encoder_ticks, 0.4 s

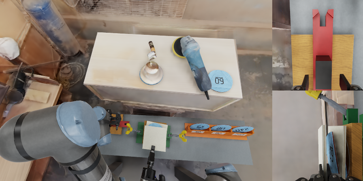R joints 24 -140 -126 -87 34 -96, 235 12 834, 98 -17 -7, -7 1 -100, 7. L joints -72 -126 -142 -1 90 -253, 385 310 755, 0 0 -100, -100 0 0, 55. Camera 252 84 1770, 35 5 -94, 6 -100 -3
2325,454,614,1060,2437,957,7,1223,611,429,2033,3071,-828,55

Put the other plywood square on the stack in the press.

2327,427,620,1080,2439,957,0,1223,611,429,2033,3071,-828,55
